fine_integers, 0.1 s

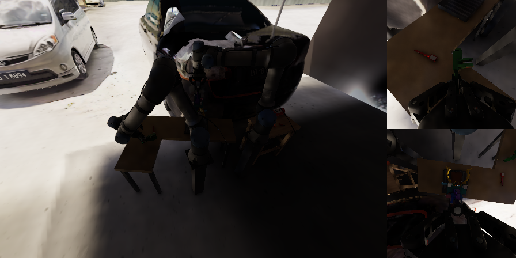R 433 95 876, 0 -1 -100, 25 97 -1, 33. L 312 584 585, 12 -48 -87, -96 -27 2, 9. Camera -509 482 1448, 66 -24 -71, -35 -94 0
43304,9498,87575,-4024,-31149,142,3311,31220,58368,58463,22002,-16581,5672,915

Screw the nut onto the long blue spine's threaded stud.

43224,9535,87686,-1017,-31384,135,0,31219,58357,58451,21996,-16567,5657,33
